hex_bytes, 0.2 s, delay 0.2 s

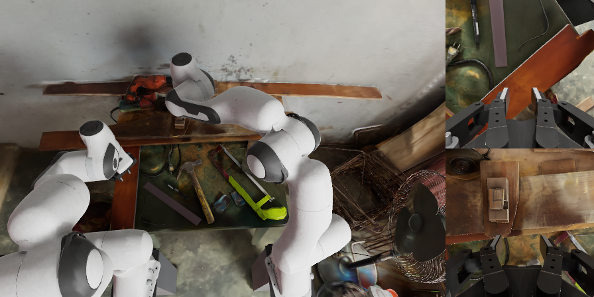R -138 957 755, -3 99 10, 100 3 -2, 51. L -383 1003 474, 0 100 1, -60 0 -80, 31. Camera 1196, 1 86 51, 100 -2 0

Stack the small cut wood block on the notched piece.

done
